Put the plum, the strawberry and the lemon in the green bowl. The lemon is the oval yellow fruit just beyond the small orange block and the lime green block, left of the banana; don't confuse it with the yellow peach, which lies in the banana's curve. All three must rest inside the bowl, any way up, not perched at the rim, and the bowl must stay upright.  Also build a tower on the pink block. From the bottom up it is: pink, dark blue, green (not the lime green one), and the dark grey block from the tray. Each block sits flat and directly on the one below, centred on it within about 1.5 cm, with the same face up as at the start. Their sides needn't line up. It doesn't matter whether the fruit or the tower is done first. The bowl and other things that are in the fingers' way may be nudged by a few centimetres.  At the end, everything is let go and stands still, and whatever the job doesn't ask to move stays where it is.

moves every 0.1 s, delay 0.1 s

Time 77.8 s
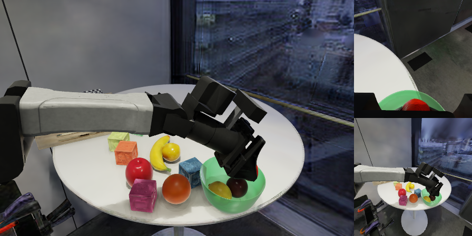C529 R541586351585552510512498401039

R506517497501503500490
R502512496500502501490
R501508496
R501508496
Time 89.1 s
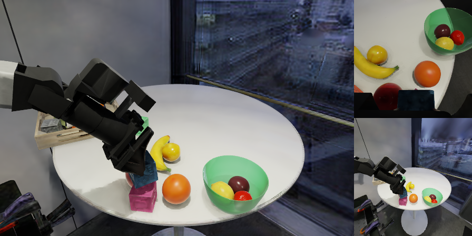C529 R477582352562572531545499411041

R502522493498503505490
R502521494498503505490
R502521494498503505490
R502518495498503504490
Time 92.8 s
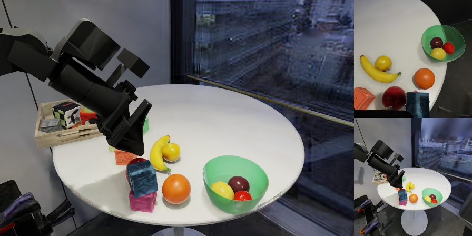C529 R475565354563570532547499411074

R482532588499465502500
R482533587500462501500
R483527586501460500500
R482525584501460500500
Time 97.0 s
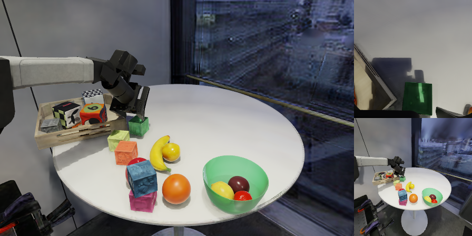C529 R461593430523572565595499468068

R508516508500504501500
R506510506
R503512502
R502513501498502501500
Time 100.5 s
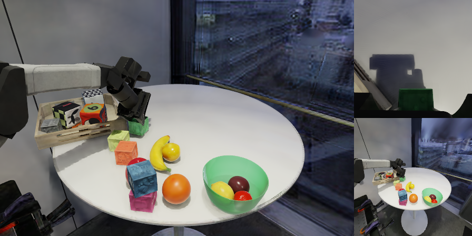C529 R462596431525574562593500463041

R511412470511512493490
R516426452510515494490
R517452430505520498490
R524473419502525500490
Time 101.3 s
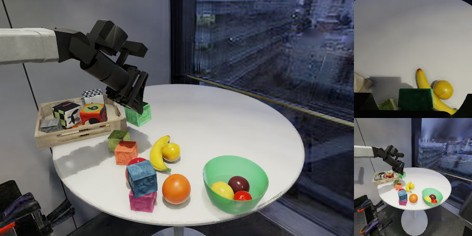C529 R469568396549569553575498434041

R509484414499525503490
R507486413499523504490
R508489419499520504490
R509490424500517503490
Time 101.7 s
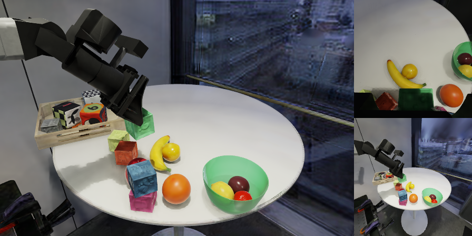C529 R474562369561569540556499417041

R511495445501513500490
R511501463502508498490
R507513483501504498490
R505521496
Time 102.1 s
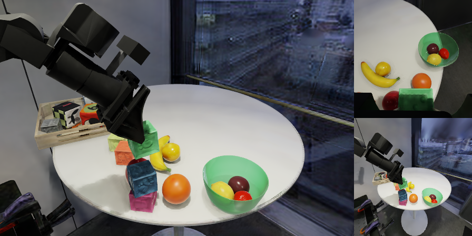C529 R478560350567568530542499409041

R502522500501499500490
R501516499
R500513499500499502490
R498516499499499504490
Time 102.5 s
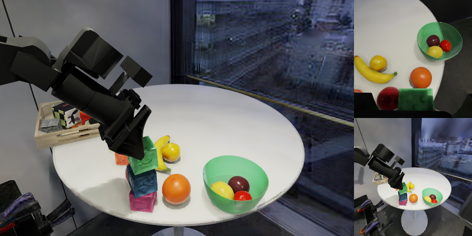C529 R478569349565571528541499409041

R498511500499499504490
R498511500499499504490
R499510499499499504490
R499510499499499504490
R499510499499499504490
R498510500499499503490
R498507499
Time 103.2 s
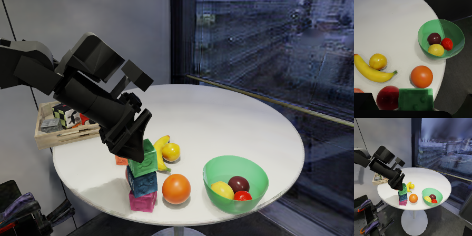C529 R477571350564572529542499409041

R498504499
R499502499
R500502499
R500502499
R500502499
hold
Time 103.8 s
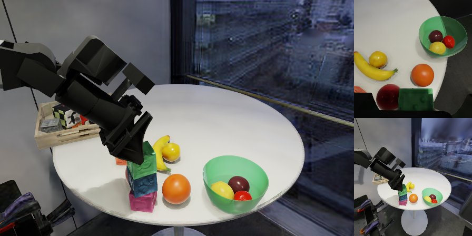C529 R477572350562573529543499410041

hold
hold
hold
R500499500500500500534
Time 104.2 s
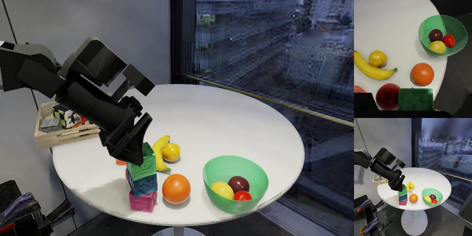C529 R477572349562573528542499409041

R500498500500500500534
R491482495499500501526
R481467490
R480446492500502497500
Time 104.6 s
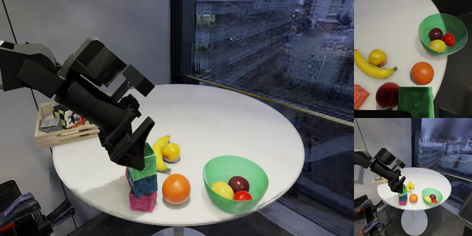C529 R476572349561575528543499410075

R482430495503503491500
R469445509503505491500
R455470522502507493500
R438496537501507498500
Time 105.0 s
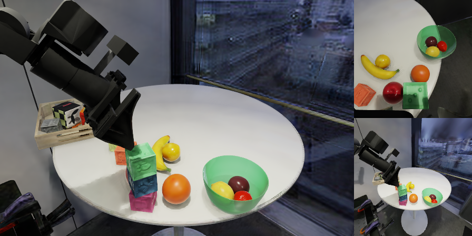C529 R471557349566570528541498409074

R432513540500509501500
R434518539500511501500
R436516537501513499500
R439512539502513497500
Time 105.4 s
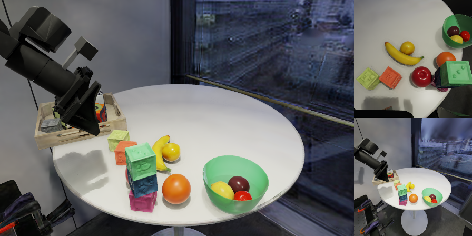C529 R448563366563572528544496410074

R441510542503513497500
R442512544503513497500
R442514545502513497500
R441512545503513496500
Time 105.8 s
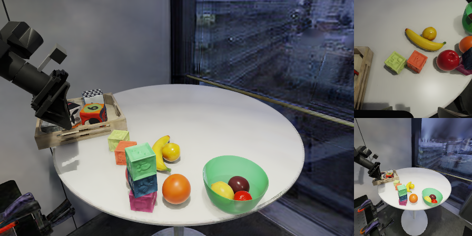C529 R425570382564572525542494409074

R441509544504513496500
R442509543504512496500
R442511542503511496500
R445512540503510496500
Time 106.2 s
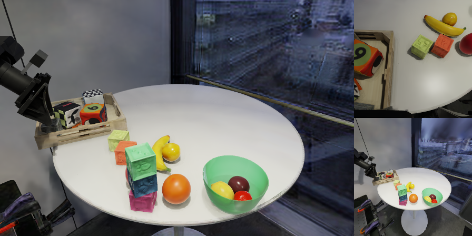C529 R403576399566572521538492408074

R447511539503509496500
R454508535504508497500
R460505532504507497500
R470504529506505498500
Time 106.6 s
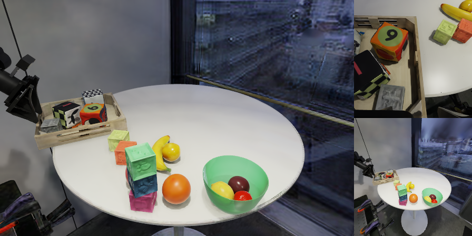C529 R384583414568571519534492406074

R476504528507504498500
R487501516505503498500
R494497508504503498500
R499494500502502497500
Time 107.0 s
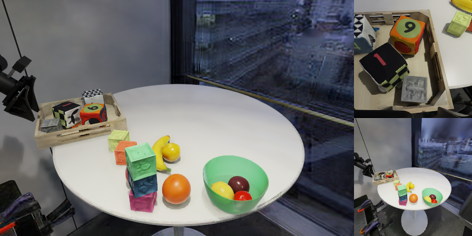C529 R377587423568570520532496405074

R500492500502501497500
R499493502503501498500
R498495503503501498500
R498497503503501498500
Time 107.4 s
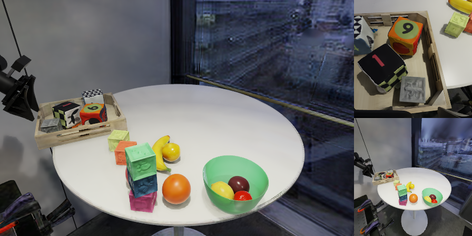C529 R377585422569570519530496405074

R498498502
hold
hold
hold
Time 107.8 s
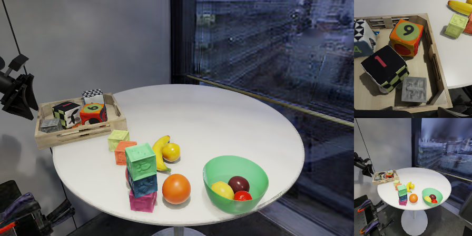C529 R377585423570568520530497405074

hold
R496478512507488502500
R491455524513477505500
R491439522515465505500
R491422520518458506500
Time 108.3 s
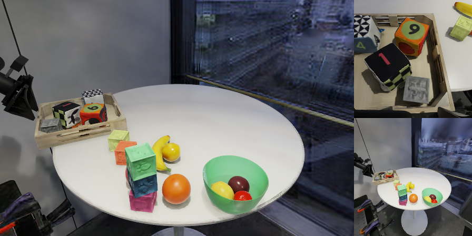C529 R376584424568568527540497408074

R494426512515452503500
R499439510512448500500
R505465505507446497500
R507486500504444494500
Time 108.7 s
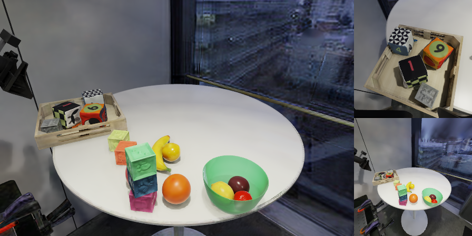C529 R376566424547566559573509432074

R507502495502443493500
R505507493503442494500
R505508492504443494500
R506509491506444495500
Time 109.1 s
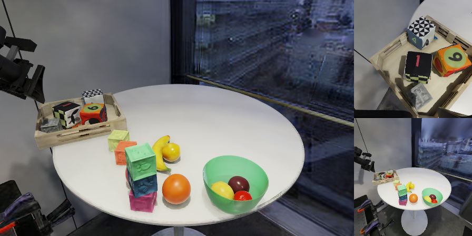C529 R383572420517570569596504473074

R509522491502451495500
R512536491498459495500
R505525495499471496500
R499517499500480498500
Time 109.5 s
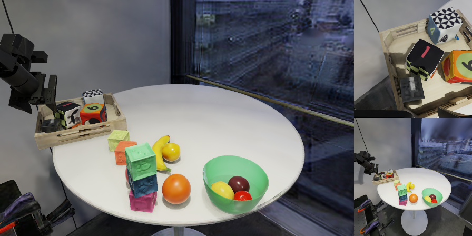C529 R389581417492573568599500511074

R495507499501487500500
R494500499503491501500
R496499499502494501500
R497499499502495501500
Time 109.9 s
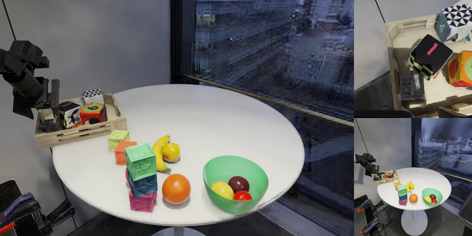C529 R389584417486574566598500522074

R498499499502497500500
R498499499
R500498499
R501495501
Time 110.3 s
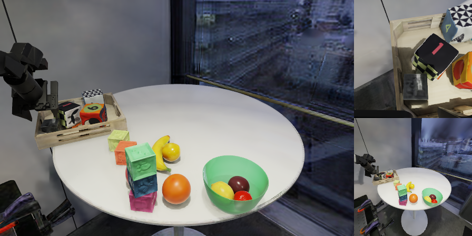C529 R388585416483574565597500525074

R501493501
R501494501
R501494500
R501495500
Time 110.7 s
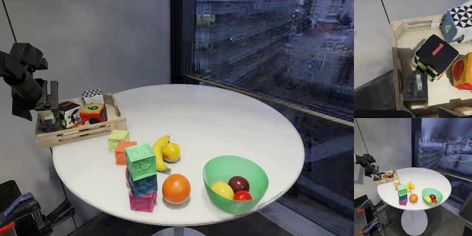C529 R388585417483573566597500526074

R501497500
hold
hold
hold
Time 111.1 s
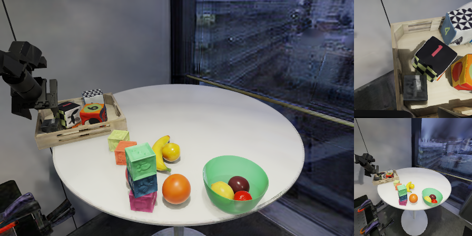C529 R388584417483572567597500526074

R503500507501519498494
R505499515502537496494
R501503511500547496500
R494508504498550497500
R496511501497549499500
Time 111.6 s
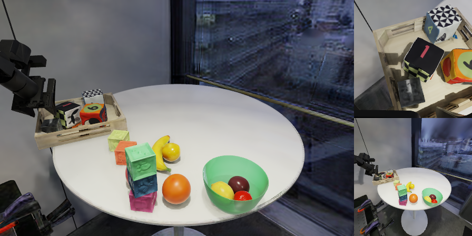C529 R387583419504572569600496499068

R501512501497549499500
R502515501497545499500
R501517499496540498500
R499518497495535498500
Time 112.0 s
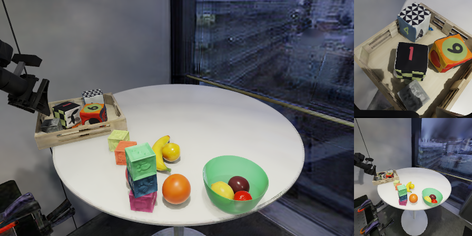C529 R384583421532571562591496458068

R499517496495532498500
R500516496496529498500
R501516494496527498500
R501517494495526498500
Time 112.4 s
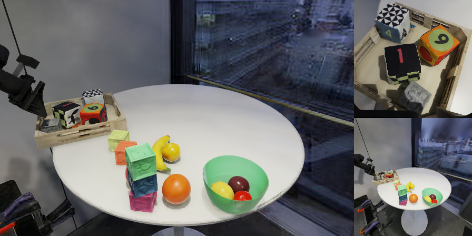C529 R382584423548571551575496434068

R501517495495524497500
R502518495495523497500
R504518492495522497500
R506518491495521497500
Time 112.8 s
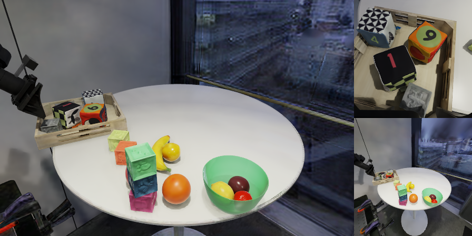C529 R382586424558571539559497419068

R507517491495520497500
R507518492495519497500
R506518492495518497500
R506518495496517498500
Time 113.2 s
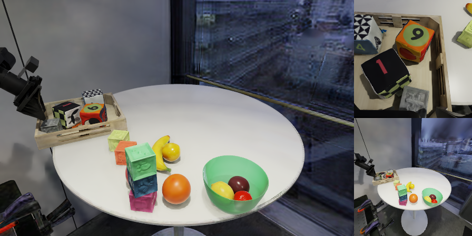C529 R384587424564571528543497410068

R506517498498516498500
R506517502500512499500
R506519505502509499500
R506522504501505499500
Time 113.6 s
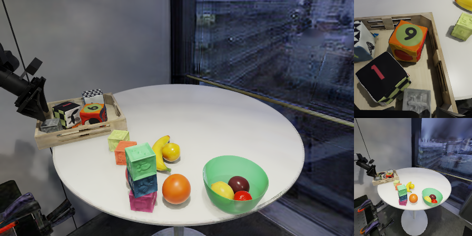C529 R384589426567571522531500405068

R508526505500503499500
R507533500497502498500
R506533497495501498500
R503525498496501498500
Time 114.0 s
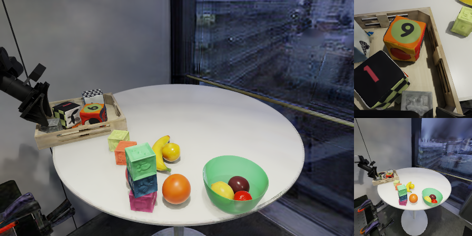C529 R385594426567571520528500404068

R502517499498501498500
R502513501
R502513500
R502511499
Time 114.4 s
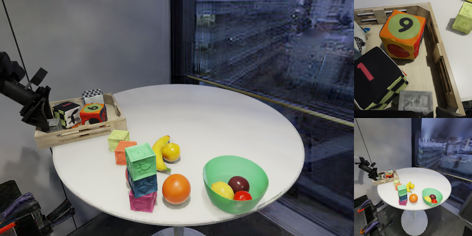C529 R385597426567571519528499404068

R502511499498501498500
R502511498497501498500
R502510498497500499500
R501509499
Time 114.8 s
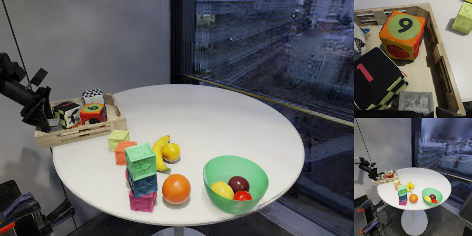C529 R386598426568571519528499404068

R500505499
hold
hold
hold
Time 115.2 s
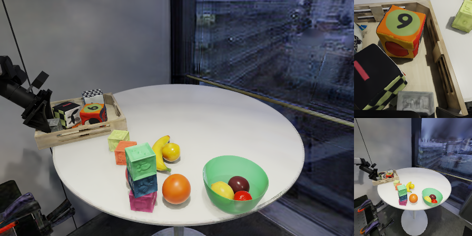C529 R386600426569571518528497404068

hold
R500499500500500500460
R500499500500500500460
R500499500500500500474
R500499500500500500487
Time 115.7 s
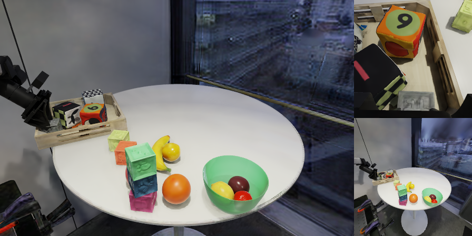C529 R386600426569571518528497404042

R500499500500500500487
R500499500500500500487
R495484498
R491468497
R501448496507499501490
R512435493514498502490
